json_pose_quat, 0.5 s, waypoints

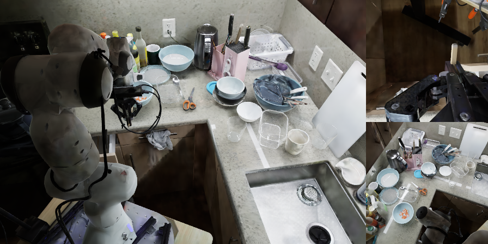R 357 95 188, -34 -18 -92, -44 90 -1, 5. Camera -285 -382 1015, 64 24 -73, 35 -94 0
{"arm": {"position": [0.357, 0.095, 0.188], "rotation": [0.188, 0.223, -0.955, 0.049], "gripper": 0.005}}

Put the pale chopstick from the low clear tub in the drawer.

{"arm": {"position": [0.195, 0.210, 0.104], "rotation": [0.224, 0.252, -0.940, 0.060], "gripper": 0.000}}
